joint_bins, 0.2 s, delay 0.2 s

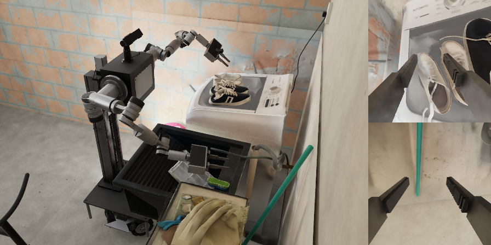R joints 10 68 -56 -91 -22 57 -32, 665 -336 211, 96 24 -12, -24 97 -3, 56. L joints -73 2 51 -140 -64 81 -44, 448 549 315, 74 17 -65, 0 -97 -25, 40. Camera 870 -1474 1223, -28 78 -56, 94 34 0

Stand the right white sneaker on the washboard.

128 128 128 128 128 128 128 156 172 144 83 129 131 146 117 111
